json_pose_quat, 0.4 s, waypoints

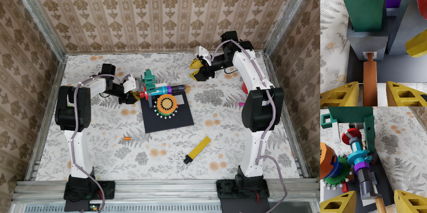R 438 -119 217, 8 85 -52, 99 -10 -2, 39. L 430 132 42, 13 -73 -67, -99 -17 0, 27. Camera -161 0 965, 50 2 -87, 0 -100 -2
{"right": {"position": [0.438, -0.119, 0.217], "rotation": [0.332, -0.650, -0.582, -0.357], "gripper": 0.039}, "left": {"position": [0.430, 0.132, 0.042], "rotation": [0.261, 0.699, -0.588, 0.312], "gripper": 0.027}}

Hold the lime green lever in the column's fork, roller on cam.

{"right": {"position": [0.432, -0.187, 0.228], "rotation": [0.264, -0.718, -0.517, -0.385], "gripper": 0.038}, "left": {"position": [0.423, 0.154, 0.061], "rotation": [0.262, 0.713, -0.579, 0.297]}}
